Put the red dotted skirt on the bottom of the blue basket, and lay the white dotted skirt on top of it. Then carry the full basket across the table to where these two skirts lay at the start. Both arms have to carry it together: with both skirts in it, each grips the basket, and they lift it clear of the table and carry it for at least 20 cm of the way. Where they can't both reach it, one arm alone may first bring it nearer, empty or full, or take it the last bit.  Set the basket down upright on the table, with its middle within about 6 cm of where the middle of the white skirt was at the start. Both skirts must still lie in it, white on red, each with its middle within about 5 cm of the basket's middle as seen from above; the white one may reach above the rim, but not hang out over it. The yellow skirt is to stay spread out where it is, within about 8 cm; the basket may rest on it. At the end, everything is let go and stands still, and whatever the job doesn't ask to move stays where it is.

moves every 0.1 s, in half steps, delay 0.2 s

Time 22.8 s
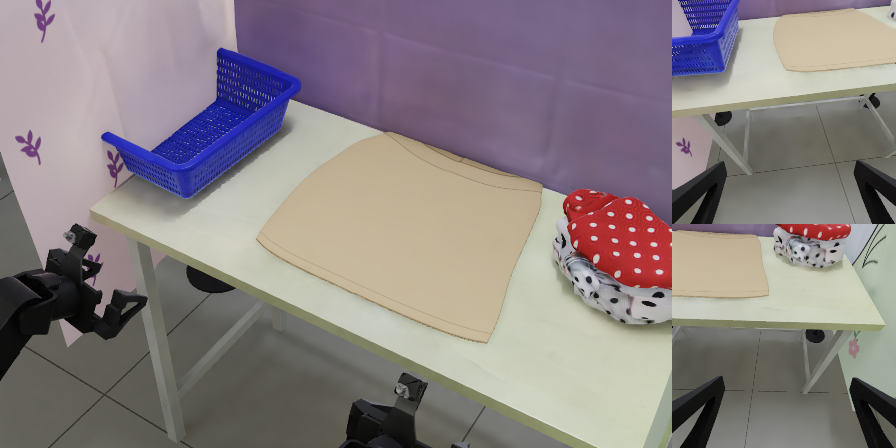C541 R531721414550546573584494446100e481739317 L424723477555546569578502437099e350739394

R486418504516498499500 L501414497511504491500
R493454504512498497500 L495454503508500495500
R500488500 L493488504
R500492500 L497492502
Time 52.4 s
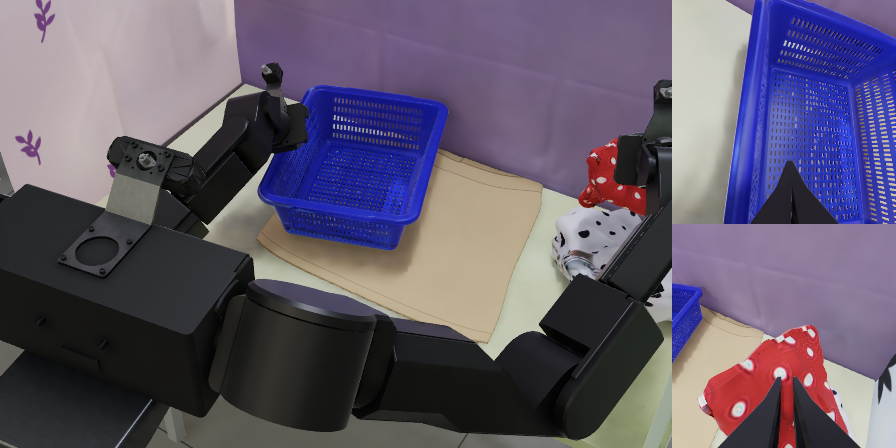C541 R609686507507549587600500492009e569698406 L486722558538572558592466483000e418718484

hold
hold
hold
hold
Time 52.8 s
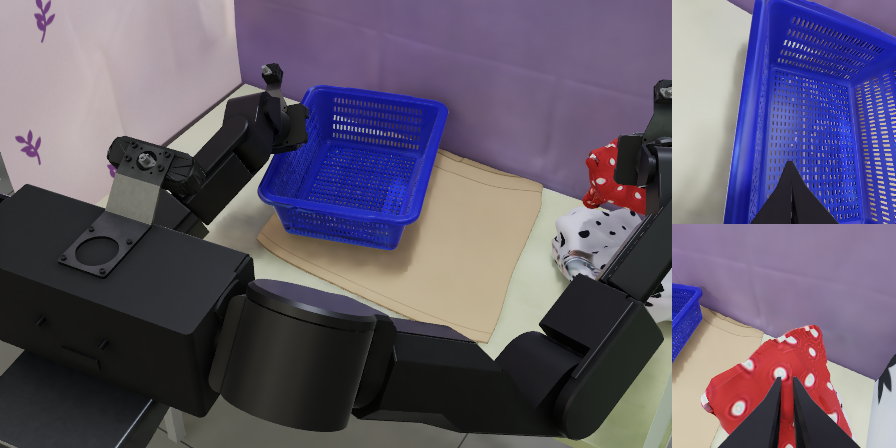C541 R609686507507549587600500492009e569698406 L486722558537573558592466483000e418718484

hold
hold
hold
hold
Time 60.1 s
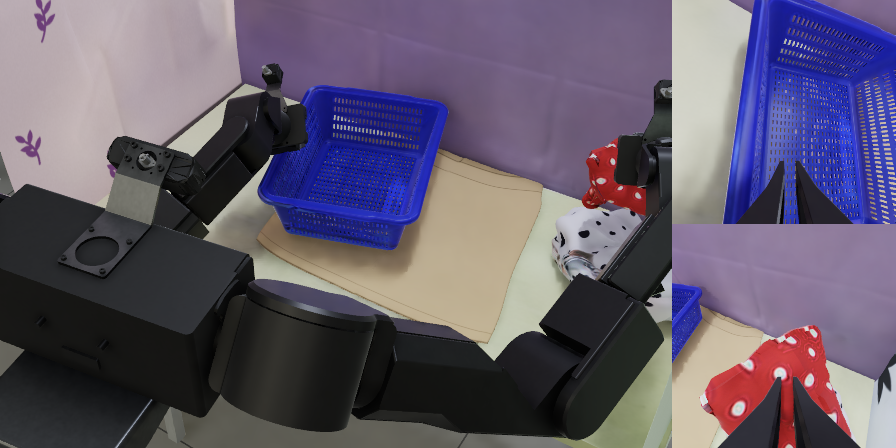C541 R609686506507549587600500492009e569698406 L486722557538573557592466483018e417718484

L453470527503506503512
L443472535503504503505
L453500533
L468526531
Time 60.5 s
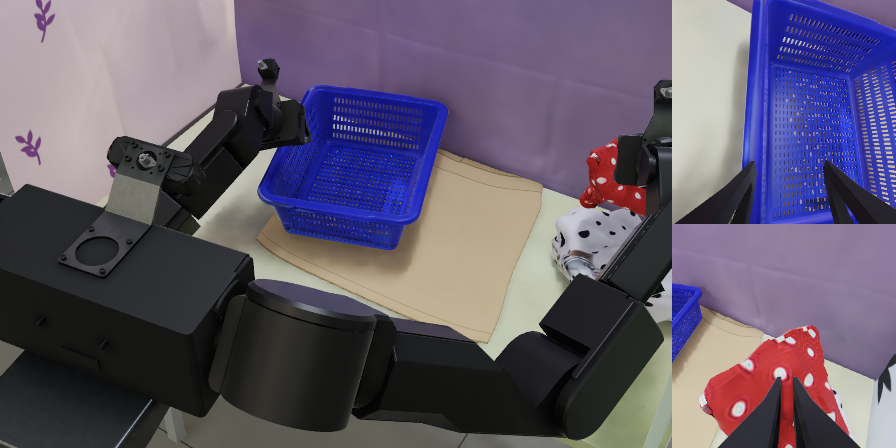C541 R609686506507549587600500492009e569698406 L482720558540575554592467478052e414717485

L488546523e485502500
L495564519e493504499
L497566519496498506500
L504562514
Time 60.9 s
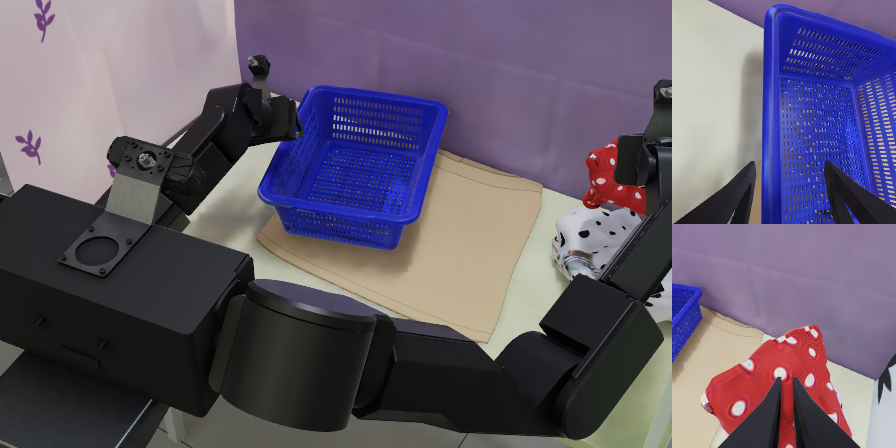C541 R609686507507549587600500492009e569698406 L480720562542572555591466476052e411717486

L500544509
L497526503494498502460
L502512499497500499460
L502508499497500499460
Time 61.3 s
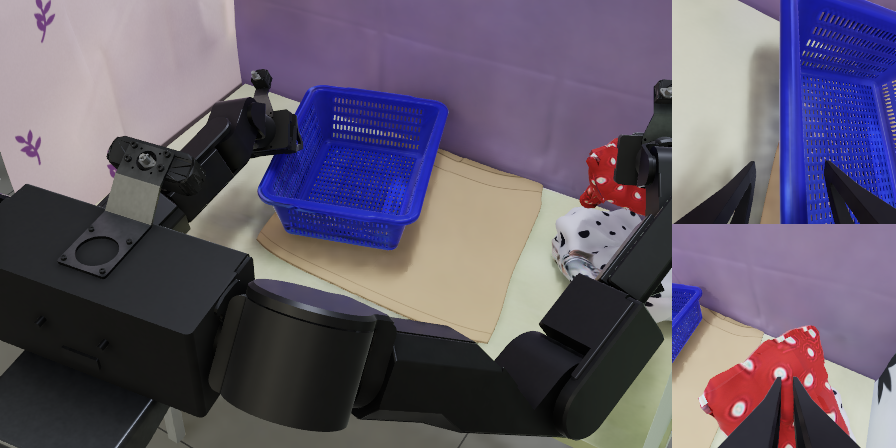C541 R609686507507549587600500492009e569698406 L479730565539573556592468477046e411717486

L499510498498500501480
L500510500498500501483
L500510500498500501483
L497510499496500502483
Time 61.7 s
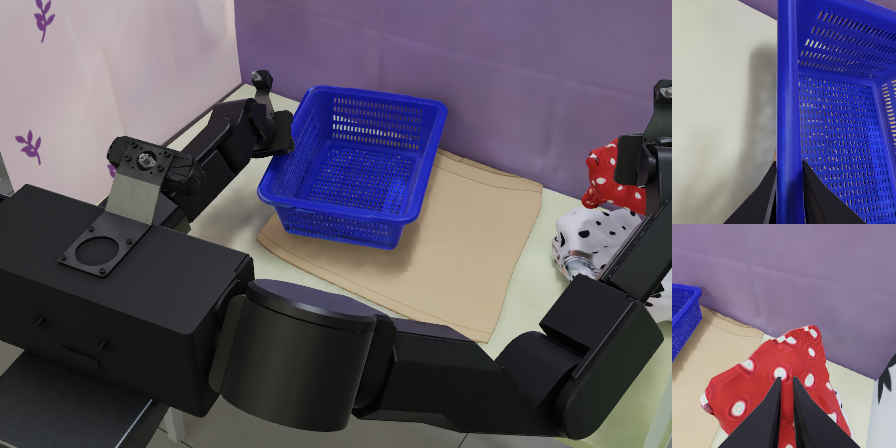C541 R609686507507549587600500492009e569698406 L480730565539573556592468477017e411718486

L497506499
L498500501
L498490501497500499490
L498482501
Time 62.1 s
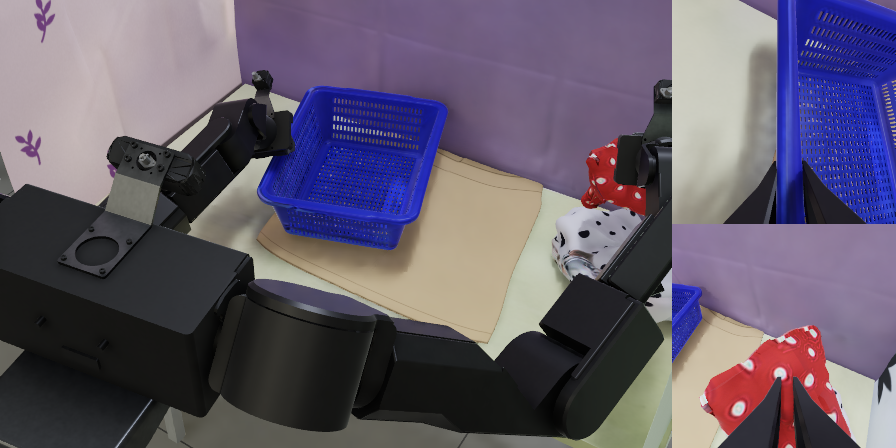C541 R609686507507549587600500492009e569698406 L480730565539573556592468477017e411718486

L497470499
L495460498503500497490
L493454499505500496490
L491446500507500495490
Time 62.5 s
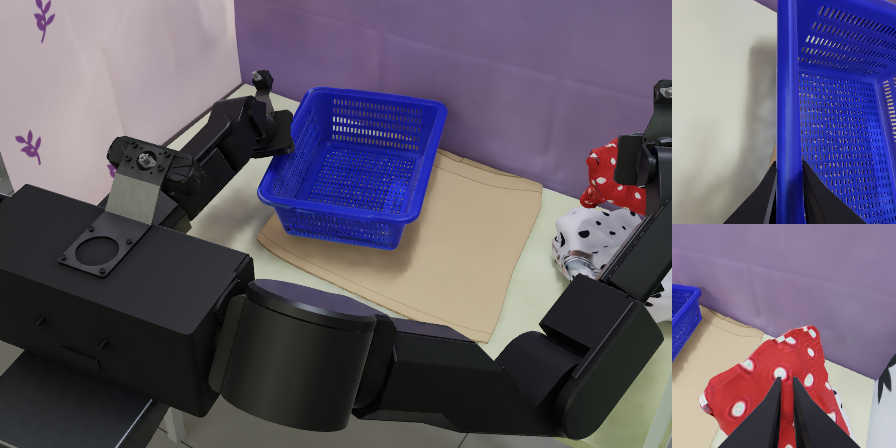C541 R609686507507549587600500492009e569698406 L480730564539575553592468478017e411717486

L494452502509500496490
L496462506510500498490
L495472509508498499490
L497474508506498498490
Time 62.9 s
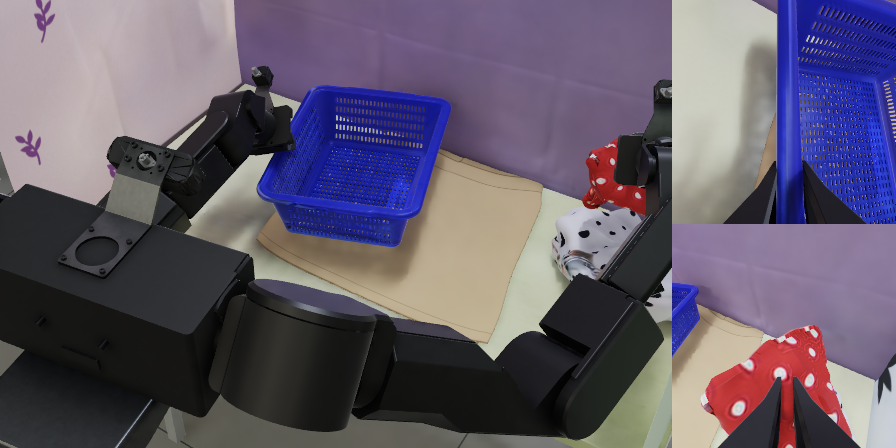C541 R609686507507549587600500492009e569698406 L481726562541575551591466477017e411717486

L496474506506500498490
L496476506506500499490
L496478506506500499490
L495484509
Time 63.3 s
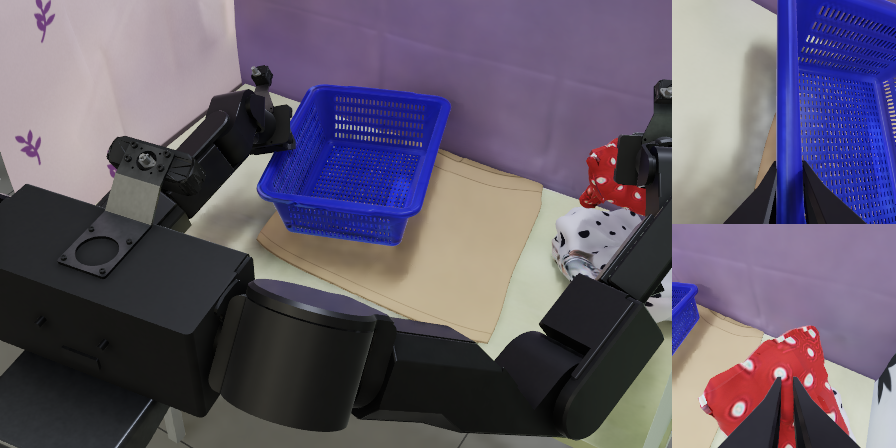C541 R609686507507549587600500492009e569698406 L481726562541575551591465478017e411717486

L494488507
L498490505
L499492503
hold
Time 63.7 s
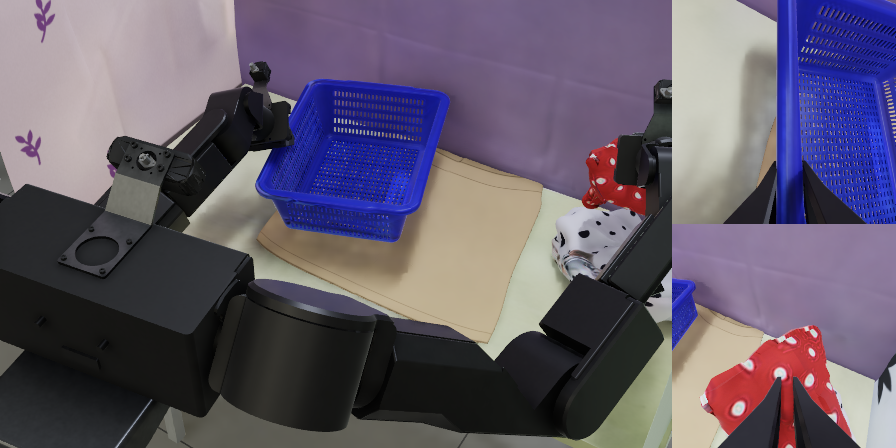C541 R609686507507549587600500492009e569698406 L480724562541574553591465477017e411717486

hold
hold
hold
hold
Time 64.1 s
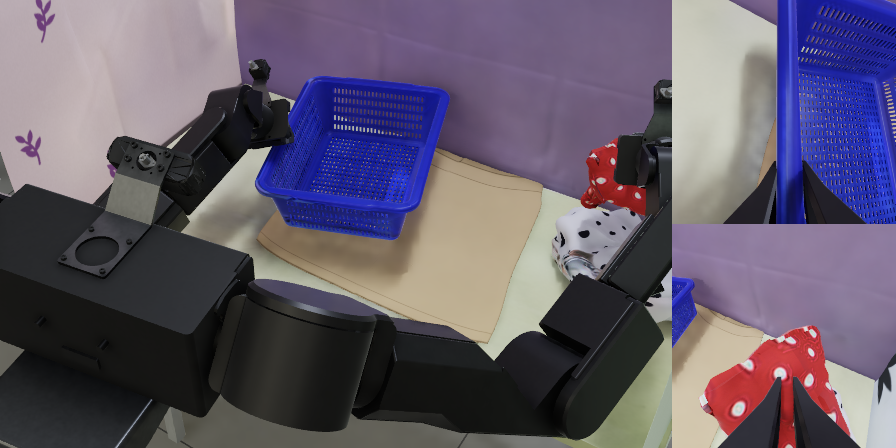C541 R609686507507549587600500492009e569698406 L480723562541574553591465477017e410717487

hold
hold
hold
hold
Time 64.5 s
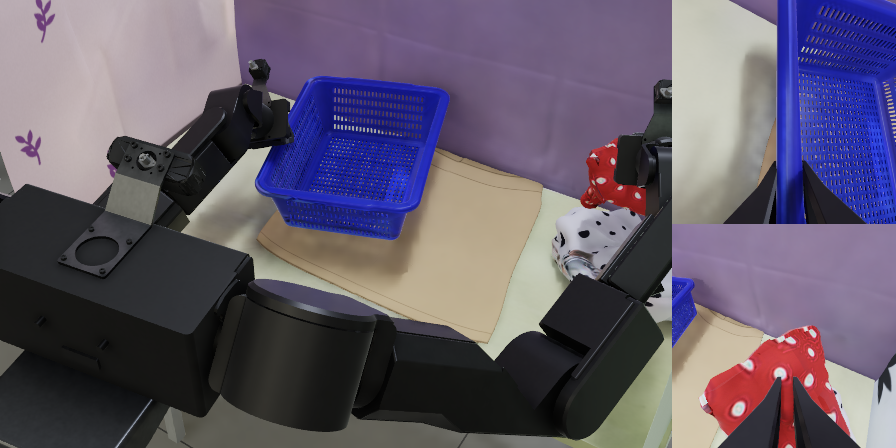C541 R609686507507549587600500492009e569698406 L480723562541574553591465477017e410717487

hold
hold
hold
hold
